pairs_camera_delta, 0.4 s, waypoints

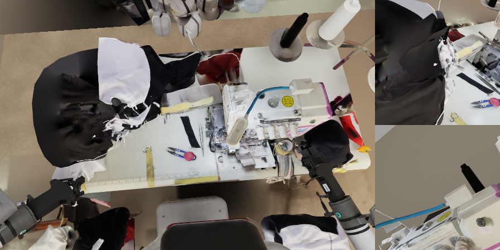R 351 81 659, -38 -86 33, 80 -13 58, 43. L -295 154 639, 54 -39 75, 81 48 -34, 0. Camera 874, 0 -25 -97

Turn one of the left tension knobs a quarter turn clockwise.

R: position x=-82 y=-1 z=+3 rotation rx=-5.2 ry=-32.6 rz=+21.5 grip=-1 | L: position x=+118 y=+2 z=+8 rotation rx=-9.9 ry=+9.2 rz=+10.4
